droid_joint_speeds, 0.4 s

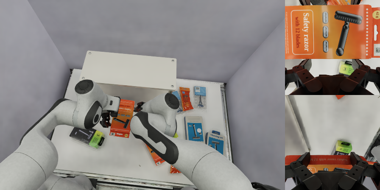R joints 29 -14 9 -146 42 144 52, 360 37 260, 2 47 -88, -100 2 -1, 85. L joints -13 -27 -5 -153 -15 128 38, 362 155 268, 1 -17 -99, -100 3 -1, 85. Camera 69 -17 1177, 43 2 -90, 10 -100 2

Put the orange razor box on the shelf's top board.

[-0.09, -0.12, -0.01, 0.44, -0.26, -0.53, 0.27, 0.00, 0.07, -0.12, 0.07, 0.47, 0.10, -0.59, -0.10, 0.00]
